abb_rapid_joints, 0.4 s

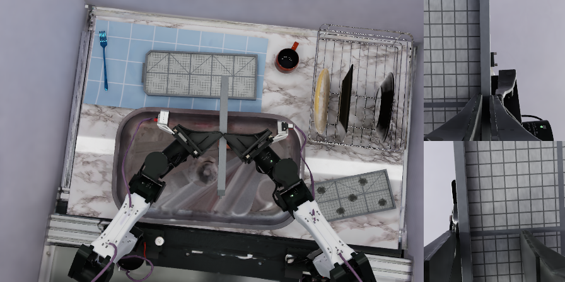R joints 37 83 54 27 -10 89, 333 31 297, 67 74 -5, -4 -3 -100, 46. L joints -25 70 43 27 16 -90, 334 71 312, 77 -64 1, -1 0 100, 7. Camera 148 55 1505, 14 2 -99, 13 -99 0
T_ROB_R: MoveAbsJ [37.3,83.3,53.6,26.9,-10.2,88.8], vmax, fine, tool0;
T_ROB_R: g_MoveTo 45.7;
T_ROB_L: MoveAbsJ [-24.9,69.7,43.3,27.3,16.5,-90.3], vmax, fine, tool0;
T_ROB_L: g_MoveTo 6.8;

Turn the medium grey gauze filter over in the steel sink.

T_ROB_R: MoveAbsJ [37.5,83.2,53.8,27.8,-10.7,88.8], vmax, fine, tool0;
T_ROB_R: g_MoveTo 0.0;
T_ROB_L: MoveAbsJ [-25.0,69.7,43.0,26.2,17.6,-90.4], vmax, fine, tool0;
T_ROB_L: g_MoveTo 0.0;
